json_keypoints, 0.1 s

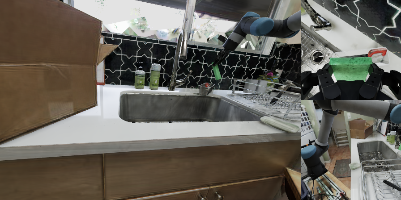R 576 -533 212, 40 -6 -92, -16 -99 -1, 66. Camera 484 432 215, 48 -81 -33, -84 -54 10
{"arm": {"points": [529.0, -526.0, 322.4, 583.2, -490.3, 212.7, 569.7, -575.3, 212.1]}}

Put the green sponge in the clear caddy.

{"arm": {"points": [547.8, -539.0, 276.8, 627.5, -521.2, 186.0, 624.4, -567.0, 185.9]}}
